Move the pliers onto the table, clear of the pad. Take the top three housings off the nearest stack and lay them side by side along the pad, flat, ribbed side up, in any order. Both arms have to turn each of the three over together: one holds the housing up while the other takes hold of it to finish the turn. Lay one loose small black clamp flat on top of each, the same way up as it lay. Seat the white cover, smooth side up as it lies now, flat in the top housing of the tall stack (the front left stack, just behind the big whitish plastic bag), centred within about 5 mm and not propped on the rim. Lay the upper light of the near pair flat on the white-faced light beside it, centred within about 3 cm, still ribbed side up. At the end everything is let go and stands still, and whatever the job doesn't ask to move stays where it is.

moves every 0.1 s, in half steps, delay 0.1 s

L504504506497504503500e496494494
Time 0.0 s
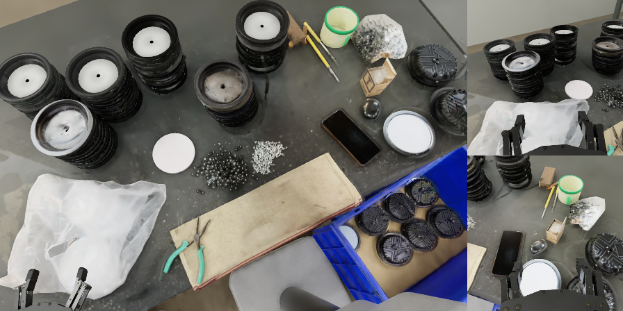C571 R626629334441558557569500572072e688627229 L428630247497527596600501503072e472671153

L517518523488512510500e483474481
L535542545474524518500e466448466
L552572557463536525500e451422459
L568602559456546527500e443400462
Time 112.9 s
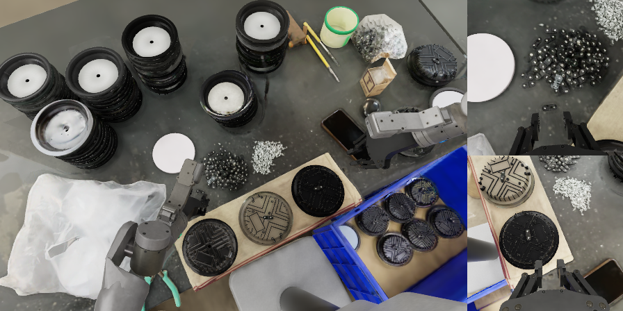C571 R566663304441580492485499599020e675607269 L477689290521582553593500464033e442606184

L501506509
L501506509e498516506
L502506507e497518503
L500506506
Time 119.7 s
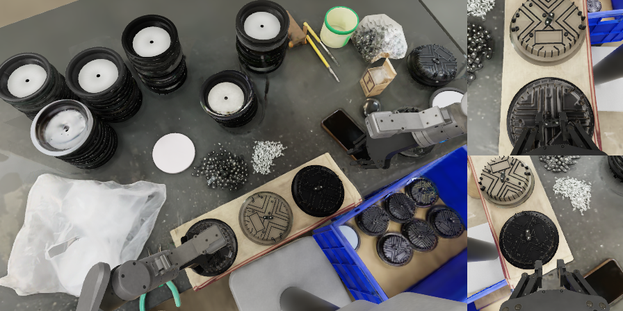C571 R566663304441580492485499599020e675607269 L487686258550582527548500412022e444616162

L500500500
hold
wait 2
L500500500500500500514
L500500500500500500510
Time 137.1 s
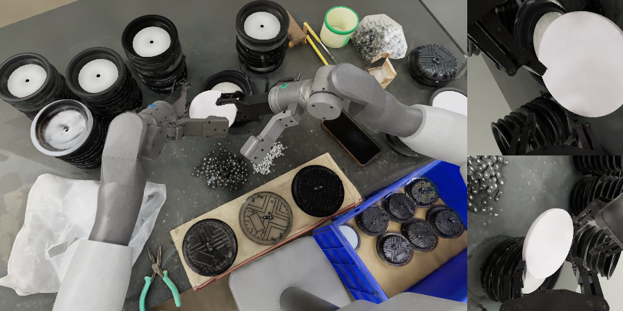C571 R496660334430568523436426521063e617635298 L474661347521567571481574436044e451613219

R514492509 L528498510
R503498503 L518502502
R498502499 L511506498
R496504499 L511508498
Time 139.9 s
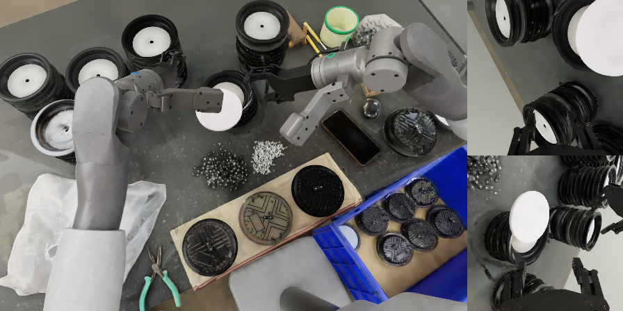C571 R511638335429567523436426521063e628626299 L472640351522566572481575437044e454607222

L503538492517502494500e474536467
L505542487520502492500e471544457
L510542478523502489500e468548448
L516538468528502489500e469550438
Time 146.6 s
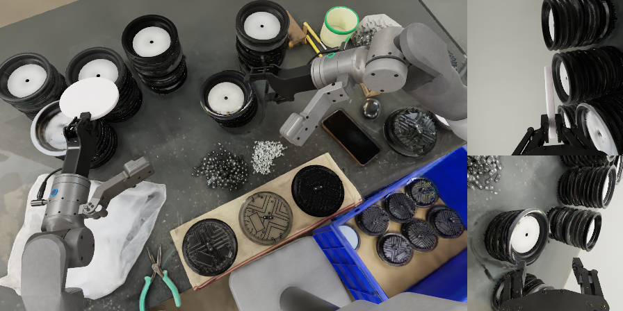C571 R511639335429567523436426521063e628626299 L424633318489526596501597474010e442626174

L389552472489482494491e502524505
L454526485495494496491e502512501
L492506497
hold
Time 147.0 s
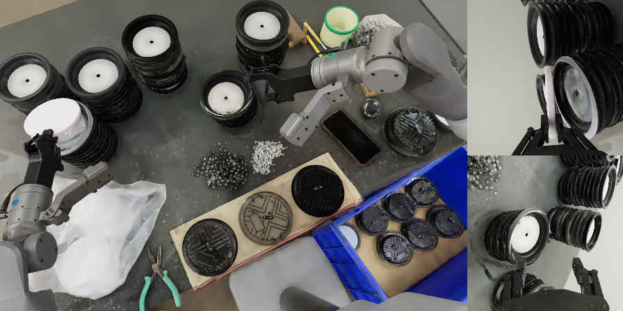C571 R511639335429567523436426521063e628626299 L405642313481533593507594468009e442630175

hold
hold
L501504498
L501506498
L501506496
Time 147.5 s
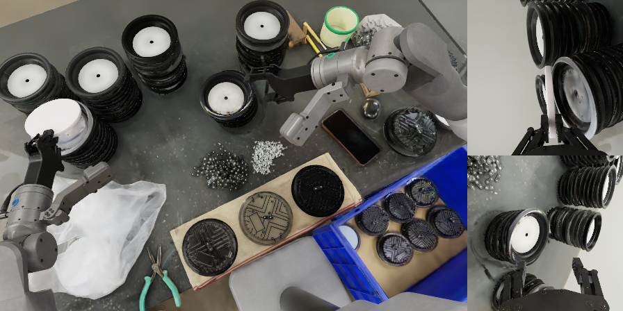C571 R511639335429567523436426521063e628626299 L406642313481533593507594468010e442630175

L500504494
L500506494
L500506494
L501506496
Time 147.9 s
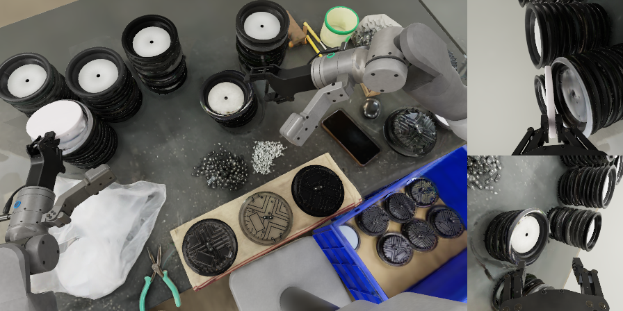C571 R511639335429567523436426521063e628626299 L406643312481533593507594468010e442630174

L499506497
L501506498
L499508497
L498508499
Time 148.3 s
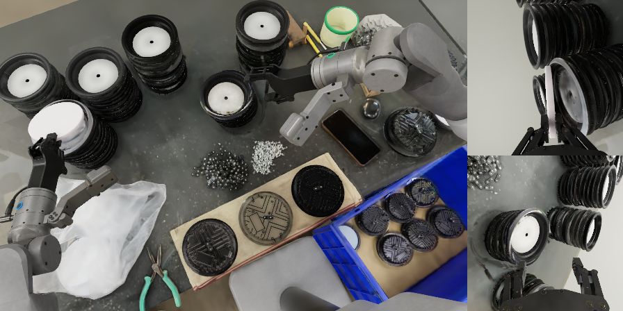C571 R511639335429567523436426521063e628626299 L406644312481533593507594468010e442630173

L498506499
L498506499
L498508499
L498510499
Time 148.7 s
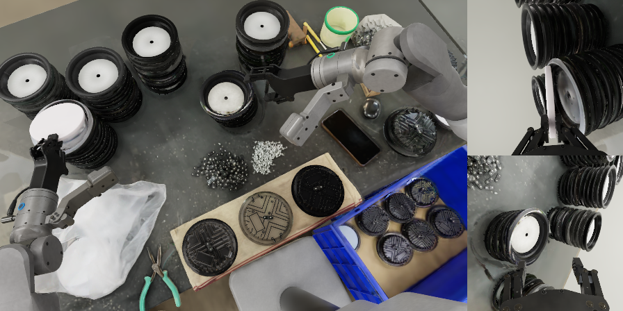C571 R511639335429567523436426521063e628626299 L406645312481533593507594468010e442631173

L498510499
L498508499
L498508499
L500508500
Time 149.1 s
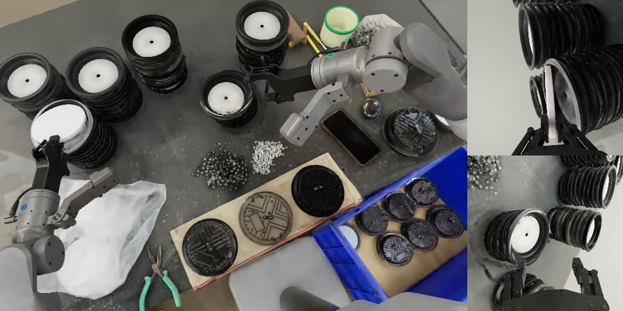C571 R511639335429567523436426521063e628626299 L406647312481533593507594468010e442631173

L501510498
L501514498
L501514498
L500500500500500500491
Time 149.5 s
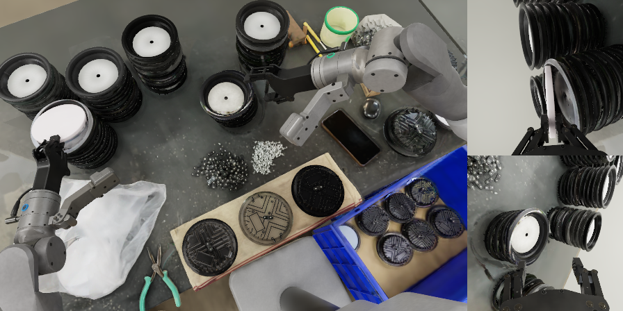C571 R511639335429567523436426521063e628626299 L406647312481532593507595469010e442631173

hold
hold
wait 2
L501498498492500499514
L501492498482498498509
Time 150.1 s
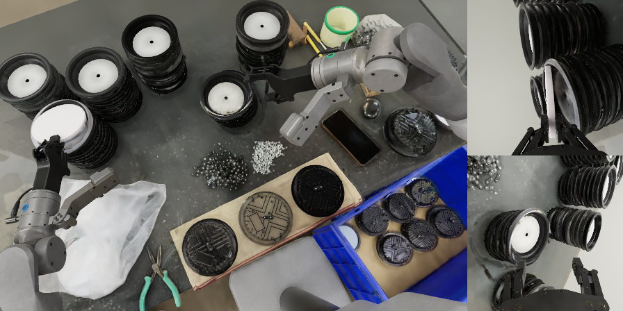C571 R511639335429567523436426521063e628626299 L406647312481533592507594467010e442631174

L500492500480498497506
L499490502482500496500
L497496497481500495500
L500498494478500496500
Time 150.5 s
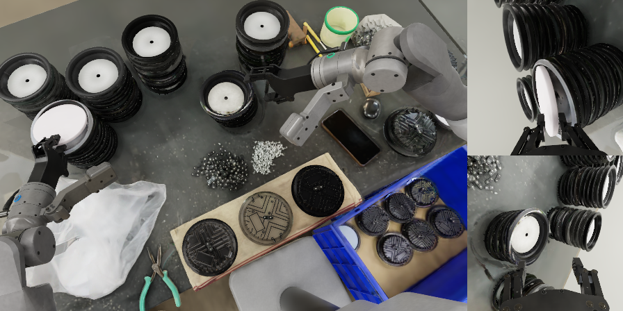C571 R511639335429567523436426521063e628626299 L406648311482548586510587453019e442630178

L502496490484500498500
L504494489492500499500
L502498484
L502498482
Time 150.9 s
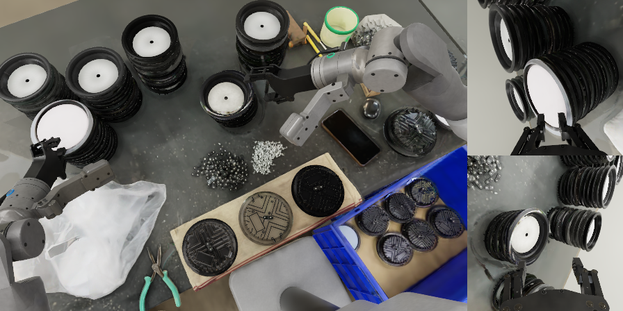C571 R511639335429567523436426521063e628626299 L407648309483557580512582444019e441629180

L501494479
L504486478
L506466466
L508452456
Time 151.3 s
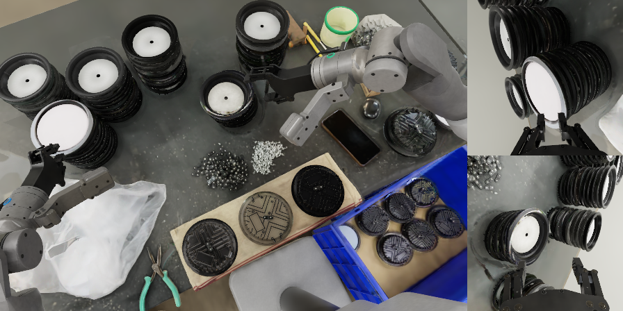C571 R511639335429567523436426521063e628626299 L408646304483558580512582443019e441627176

L507428445
L513414436
L506440462
L500476489
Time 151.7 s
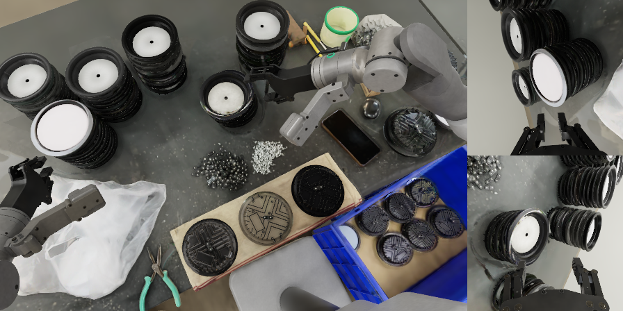C571 R511639335429567523436426521063e628626299 L410634294483558580512581443019e442623168

hold
hold
hold
hold
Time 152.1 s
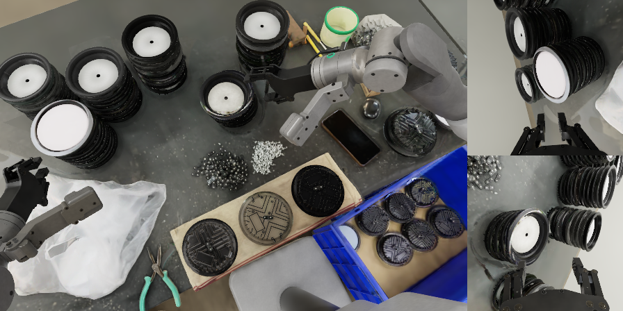C571 R511639335429567523436426521063e628626299 L410632293483558580512582444019e442623167

hold
hold
hold
hold
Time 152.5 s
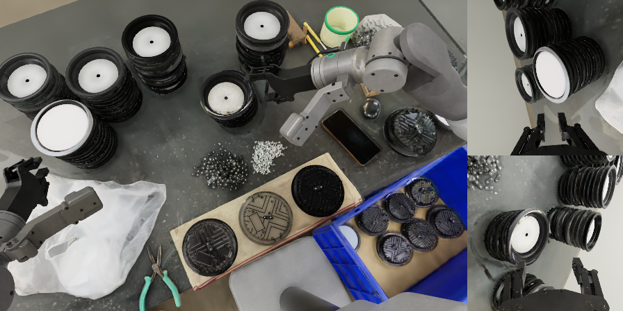C571 R511639335429567523436426521063e628626299 L410632293483558580512582444019e442623167

hold
hold
hold
hold
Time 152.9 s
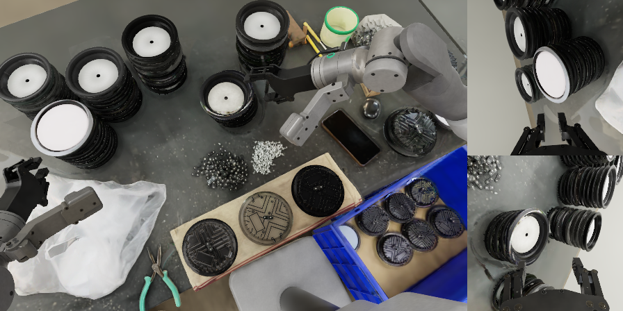C571 R511639335429567523436426521063e628626299 L410632293483558580512582444019e442623167

done
